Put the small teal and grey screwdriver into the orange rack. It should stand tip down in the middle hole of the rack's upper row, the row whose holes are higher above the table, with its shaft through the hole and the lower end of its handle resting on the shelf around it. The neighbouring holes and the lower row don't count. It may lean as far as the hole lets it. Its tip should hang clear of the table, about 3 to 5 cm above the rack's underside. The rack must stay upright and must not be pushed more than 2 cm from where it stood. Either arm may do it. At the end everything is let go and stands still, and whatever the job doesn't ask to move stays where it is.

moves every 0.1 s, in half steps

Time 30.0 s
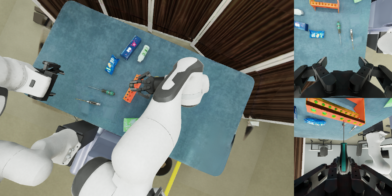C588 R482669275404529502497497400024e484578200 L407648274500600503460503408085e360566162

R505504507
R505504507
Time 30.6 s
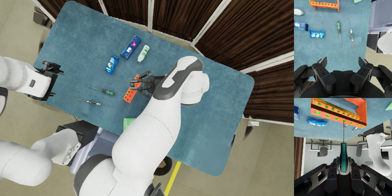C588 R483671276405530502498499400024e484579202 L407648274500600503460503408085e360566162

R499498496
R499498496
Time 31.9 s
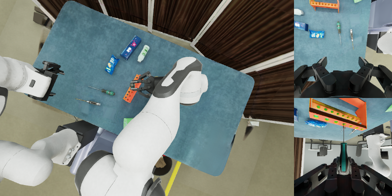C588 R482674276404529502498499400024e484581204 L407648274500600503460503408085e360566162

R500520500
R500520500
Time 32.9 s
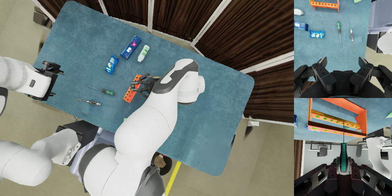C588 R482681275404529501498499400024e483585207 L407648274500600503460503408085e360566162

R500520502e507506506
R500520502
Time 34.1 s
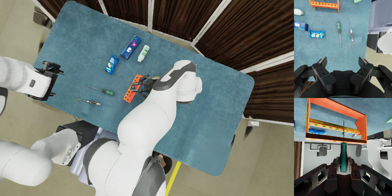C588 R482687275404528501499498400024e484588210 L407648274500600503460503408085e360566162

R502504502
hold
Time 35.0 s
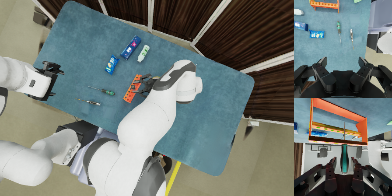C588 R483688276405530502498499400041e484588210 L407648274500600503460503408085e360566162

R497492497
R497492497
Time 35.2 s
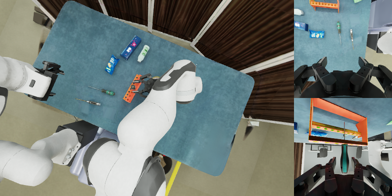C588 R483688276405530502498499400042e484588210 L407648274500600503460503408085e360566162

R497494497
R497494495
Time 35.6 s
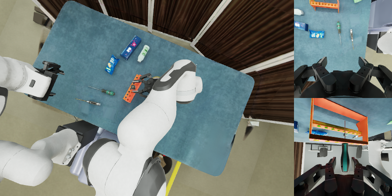C588 R483687276405530502498499400042e484588210 L407648274500600503460503408085e360566162

R497498495
R497500495
R515490495498500500540
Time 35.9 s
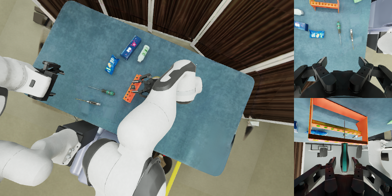C588 R482687276404530502498499400044e484588210 L407648274500600503460503408085e360566162

R531480497498500500540
R564460496500500500540
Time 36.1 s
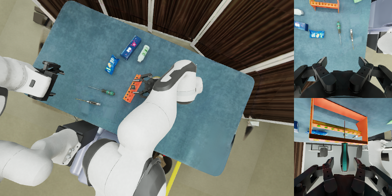C588 R484686276405530503497500400058e485587210 L407648274500600503460503408085e360566162

R593442494498500502531
R604436494498498502523
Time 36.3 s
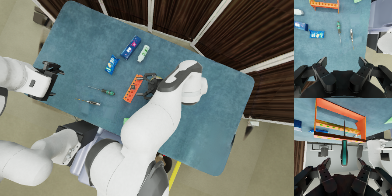C588 R487684276404529503496500400070e486587209 L407648274500600503460503408085e360566162

R605438497496496499515
R574458498496496499507
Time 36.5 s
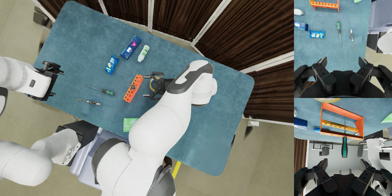C588 R497678276404529505495501400085e490586209 L407648274500600503460503408085e360566162

R541478499494494499500e528504502
R515494497494492499500e516504503
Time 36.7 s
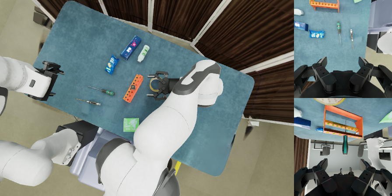C588 R500676276404529506494501400085e492586208 L407648274500600503460503408085e360566162

R503502497494492499500
R503502497494492499500
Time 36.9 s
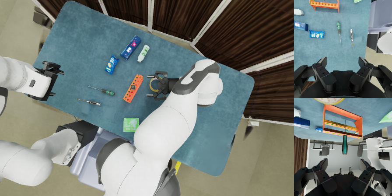C588 R499676275404529505495501400085e492586208 L407648274500600503460503408085e360566162

R507500497494494499500
R511500498496496499500
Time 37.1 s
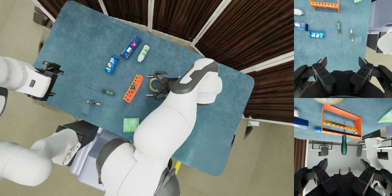C588 R499676275404529503497500400085e493586209 L407648274500600503460503408085e360566162

R510500500
R506500499
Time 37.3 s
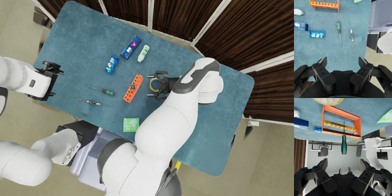C588 R500676275405530502497499400085e493586209 L407648274500600503460503408085e360566162

hold
hold
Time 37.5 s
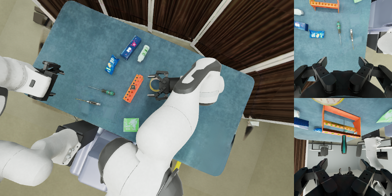C588 R500676275404529502497499400085e494586209 L407648274500600503460503408085e360566162

R498506500
R498506500
R500506500
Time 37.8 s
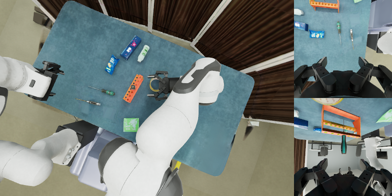C588 R500676275404529502498499400085e494586209 L407648274500600503460503408085e360566162

hold
hold
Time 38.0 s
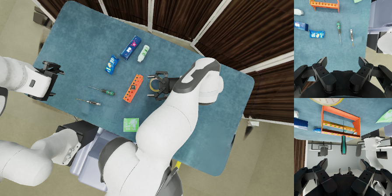C588 R500676275404529502498498400085e494586209 L407648274500600503460503408085e360566162

hold
hold
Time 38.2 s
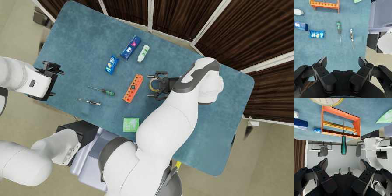C588 R500677275404529502498498400085e494587209 L407648274500600503460503408085e360566162

hold
hold
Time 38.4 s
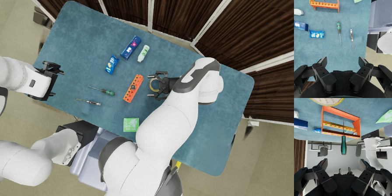C588 R500676275404529502498498400085e494587209 L407648274500600503460503408085e360566162

hold
hold
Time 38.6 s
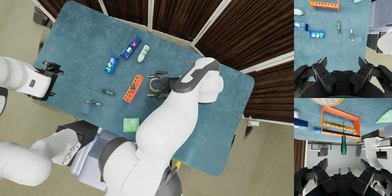C588 R500676275404529502498498400085e494587209 L407648274500600503460503408085e360566162

hold
hold
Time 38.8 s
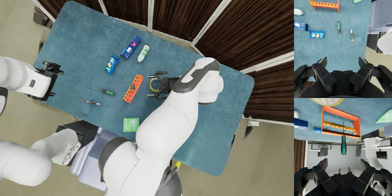C588 R500676275404529502498498400085e494587209 L407648274500600503460503408085e360566162

hold
hold
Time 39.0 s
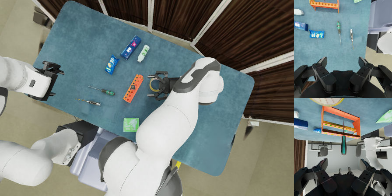C588 R500676275404529502498498400085e494587209 L407648274500600503460503408085e360566162

hold
hold
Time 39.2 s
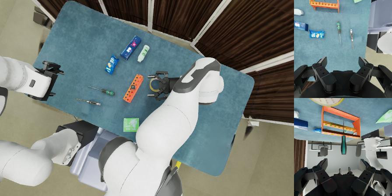C588 R500676275404529502498498400085e494587209 L407648274500600503460503408085e360566162

done
